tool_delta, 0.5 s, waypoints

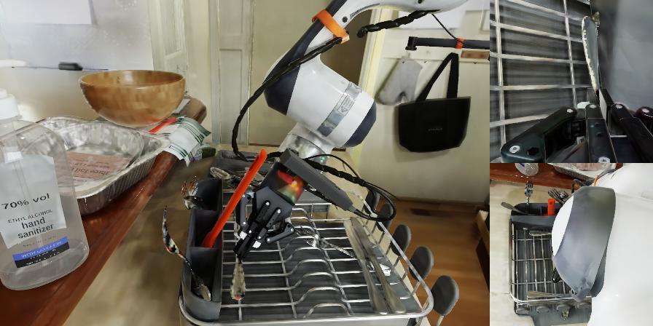R 6 381 423, -53 69 -49, -80 -59 4, 9. Camera 472, 1 45 89, 100 -3 0

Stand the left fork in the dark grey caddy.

R509496488500503503491
